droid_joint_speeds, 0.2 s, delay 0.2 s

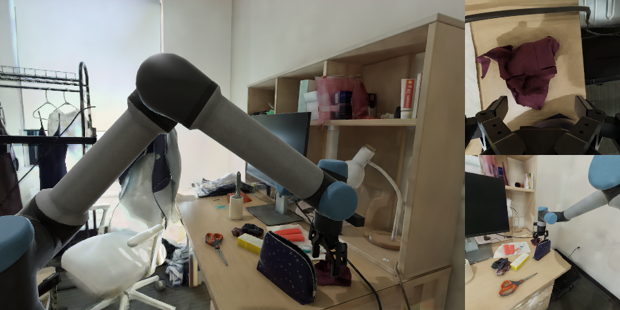R joints -200 -48 82 -123 -90 0, 709 -122 61, -1 0 -100, -35 -94 0, 85. Camera 155 -498 451, 52 84 -13, 85 -52 2

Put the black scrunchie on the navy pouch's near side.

[0.00, -0.01, -0.01, 0.01, 0.00, 0.00, 0.00]
